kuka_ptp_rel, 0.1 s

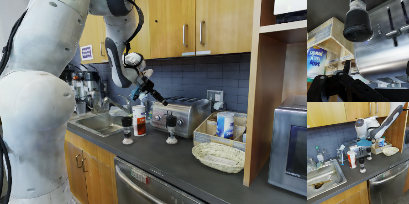R joints 1 25 27 -109 -74 128 112, 674 178 218, 55 -44 -70, 62 78 0, 86. Camera -102 -438 418, 73 66 -19, 67 -74 -3

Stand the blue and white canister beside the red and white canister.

PTP_REL {A1 -1.69, A2 -0.90, A3 -1.65, A4 -1.03, A5 -0.72, A6 2.65, A7 -0.91}
GRIP(86.6)
